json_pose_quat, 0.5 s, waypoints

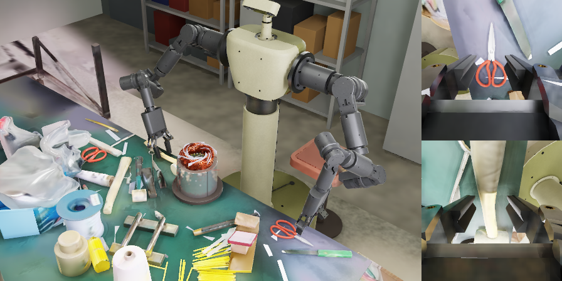R 367 -249 27, 5 38 -92, -99 11 -1, 46. L 377 484 70, 0 -20 -98, 100 4 -1, 42. Camera 1495 1055 1265, -61 -55 -56, -67 74 0
{"right": {"position": [0.367, -0.249, 0.027], "rotation": [0.148, -0.656, 0.729, 0.125], "gripper": 0.046}, "left": {"position": [0.377, 0.484, 0.070], "rotation": [0.070, 0.690, 0.716, -0.073], "gripper": 0.042}}

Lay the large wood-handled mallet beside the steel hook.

{"right": {"position": [0.366, -0.248, 0.035], "rotation": [0.148, -0.657, 0.729, 0.126], "gripper": 0.054}, "left": {"position": [0.377, 0.483, 0.070], "gripper": 0.043}}
